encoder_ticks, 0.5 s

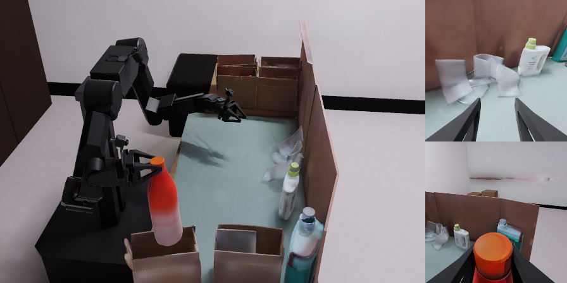R joints 1 53 -66 -85 -90 46 69, 287 -595 446, 96 27 2, 27 -96 3, 39. L joints 10 -14 -5 102 28 -18 -34, 492 147 160, 85 -49 -19, -48 -87 8, 42. Camera 542 -1551 1193, -9 82 -56, 99 10 0
2057,2655,1300,1075,1020,2567,2832,39,2156,1885,1994,3211,2362,1845,1665,42

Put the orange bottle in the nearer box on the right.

2077,2534,1306,1149,1107,2730,2785,0,2293,1762,2089,3225,2471,1971,1301,40
